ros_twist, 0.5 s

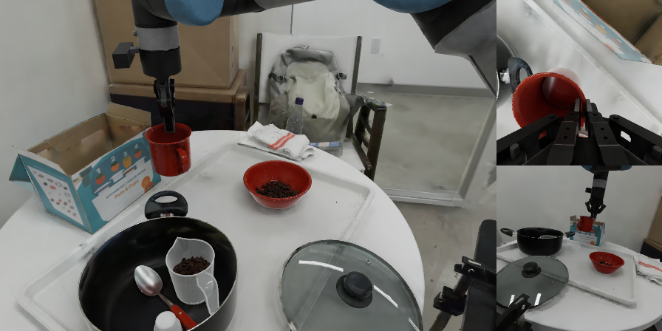R 800 -60 213, -2 2 -100, 68 -73 -3, 5. Camera 288 400 544, 47 -69 -55, -83 -56 0

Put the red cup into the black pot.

twist: {linear: {x: -0.127, y: 0.231, z: 0.004}, angular: {x: -0.01, y: 0.00, z: -0.54}}
gripper: {position: 0.000}
